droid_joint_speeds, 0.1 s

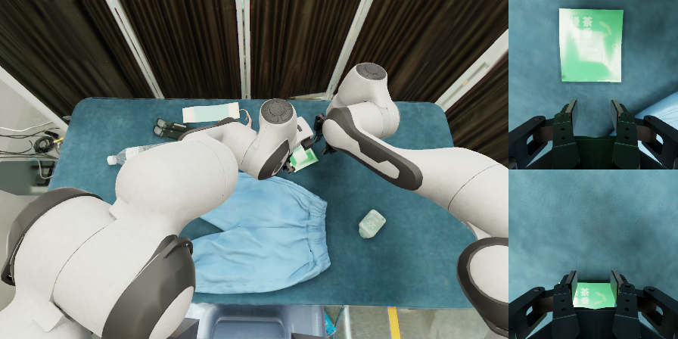R joints -37 66 56 -83 -49 116 38, 687 -186 45, -9 11 -99, -82 -57 1, 40. L joints -19 39 -8 -104 2 149 -16, 605 -58 48, 7 -11 -99, -83 -57 0, 40. Camera 250 -14 868, 36 5 -93, 13 -99 0

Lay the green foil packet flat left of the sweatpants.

[0.01, 0.05, -0.02, 0.01, -0.04, 0.04, 0.01, 0.53, -0.01, 0.07, 0.00, 0.02, 0.01, 0.05, -0.01, 0.53]
